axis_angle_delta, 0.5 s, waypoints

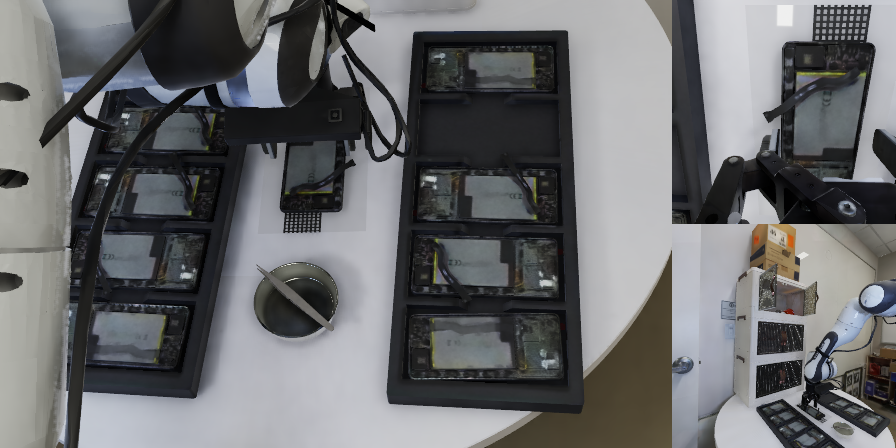R 643 -27 14, 2 -1 -100, -4 100 -1, 82. Camera 0 -207 864, 53 14 -83, 8 -99 -12

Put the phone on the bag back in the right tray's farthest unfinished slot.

position: -0.3 -0.4 -0.5; rotation: 0.12 0.78 -0.62 1.9; gripper: 8.1
